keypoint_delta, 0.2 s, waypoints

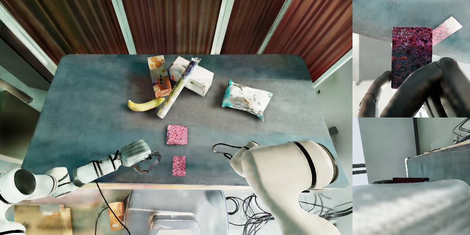R 323 758 128, 90 32 -30, -30 95 10, 55, tips -23 88 134, -31 133 144, -30 81 87, -46 85 74, -65 86 72. L -109 757 139, 56 72 -41, 74 -22 63, 54, tips 6 87 136, 19 133 146, 23 83 92, 38 90 76, 56 92 67. Camera 854, -2 91 42, 100 2 0

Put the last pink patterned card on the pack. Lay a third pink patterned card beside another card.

R499499501496512501502491500i500500500 L500500500491503492509497508t500500500i500500500
